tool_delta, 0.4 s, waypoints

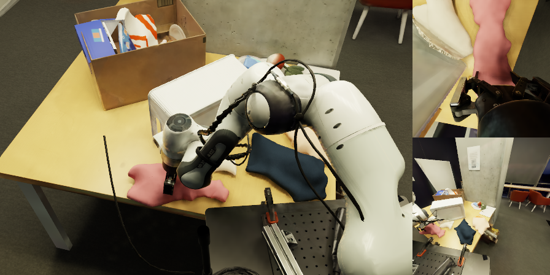R -120 1102 799, -14 98 13, -17 11 -98, 88. Camera 1153, 0 74 67, 100 0 0

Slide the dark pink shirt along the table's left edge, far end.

R433494529505492507499
